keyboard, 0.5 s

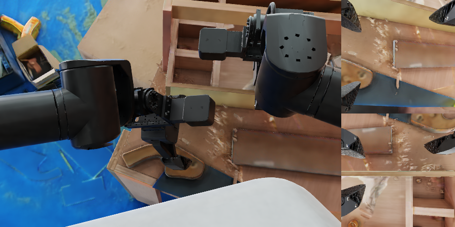R 188 797 302, 7 100 0, 11 0 99, 52. L 51 859 210, 50 87 -5, -11 1 -99, 92. Camera 922, 0 95 30, 100 0 0

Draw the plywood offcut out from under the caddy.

R> a1 r9
